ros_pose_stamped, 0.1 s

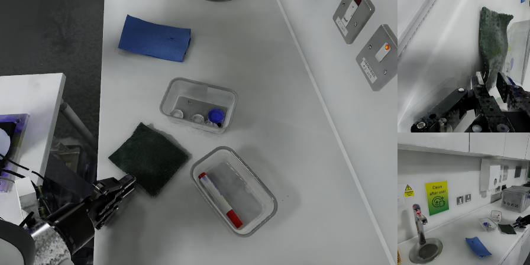R 460 -181 27, 55 67 -50, 32 38 87, 24. Camera 598 -340 555, 3 45 -89, 100 -7 0
pose: {position: {x: 0.4599, y: -0.1813, z: 0.0274}, orientation: {x: 0.296, y: 0.814, z: 0.470, w: 0.169}}
gripper: {position: 0.0236}

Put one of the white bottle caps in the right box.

pose: {position: {x: 0.4591, y: -0.1806, z: 0.0300}, orientation: {x: 0.297, y: 0.812, z: 0.472, w: 0.172}}
gripper: {position: 0.0238}
